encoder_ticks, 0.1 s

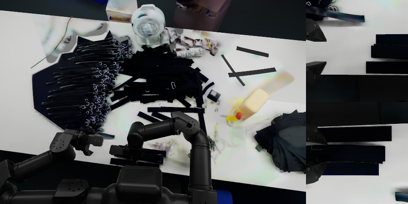R joints -91 -6 104 -106 -133 66 -46, 231 53 50, 0 0 -100, 100 -8 0, 35. L joints -47 96 -57 -151 5 52 -72, 256 315 111, 0 -1 -100, -100 9 0, 42. Camera 79 -48 1267, 39 1 -92, 5 -100 1
1011,1981,3234,847,531,2801,1527,35,1512,3145,1398,330,2103,2637,1225,42

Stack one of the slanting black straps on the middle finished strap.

1032,1983,3236,856,551,2801,1530,0,1512,3145,1398,330,2103,2637,1225,42
